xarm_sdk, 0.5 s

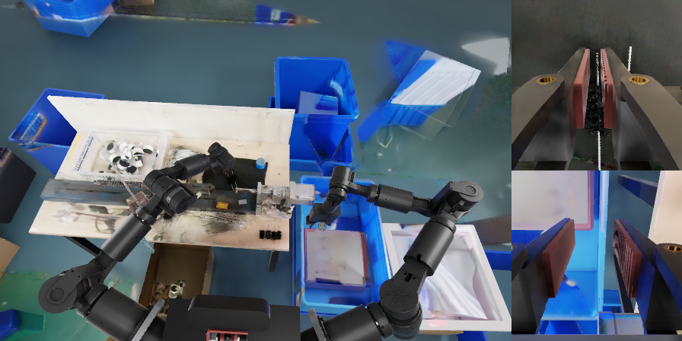R 395 -289 134, 11 0 -99, 0 100 0, 32. L 692 130 21, 26 -5 -96, 38 -91 15, 9. Camera -89 -45 1320, 53 2 -85, 6 -100 2
right.set_servo_cartesian([395.2, -289.0, 133.6, 179.8, 6.1, -179.9])
right.set_gripper_position(313)
left.set_servo_cartesian([692.3, 129.6, 21.4, 171.2, -12.8, 24.6])
left.set_gripper_position(89)

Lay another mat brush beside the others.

right.set_servo_cartesian([395.3, -289.3, 133.5, 179.9, 6.1, -179.9])
left.set_servo_cartesian([692.2, 129.3, 21.4, 171.2, -12.8, 24.6])
left.set_gripper_position(56)
